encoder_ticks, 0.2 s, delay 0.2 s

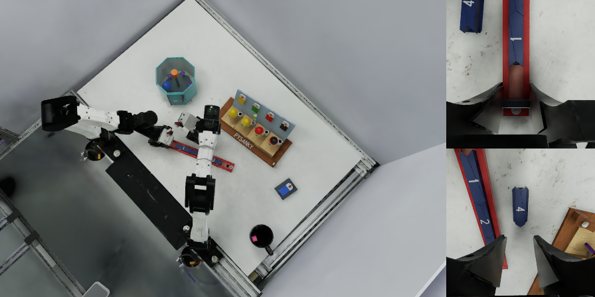R joints 40 122 101 -62 -19 -68, 314 -9 75, -12 35 -93, 94 34 1, 41. L joints -35 74 16 14 23 20, 194 100 19, 31 -70 -64, -91 -41 0, 40. Camera 116 -321 1487, 15 16 -98, 72 -70 0
2500,3437,3196,1347,1827,1275,41,1645,2892,2233,2208,2310,2272,40

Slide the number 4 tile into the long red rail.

2506,3451,3193,1365,1820,1282,42,1645,2892,2233,2208,2310,2272,0
